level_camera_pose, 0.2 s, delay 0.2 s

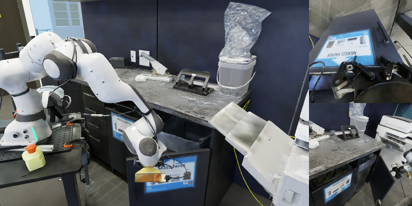R -25 714 856, 0 78 63, -100 0 0, 88. Camera 493, 0 39 92, 100 0 0
R494678464500578563400500500088

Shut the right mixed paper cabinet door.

R492676483507579561401500511088
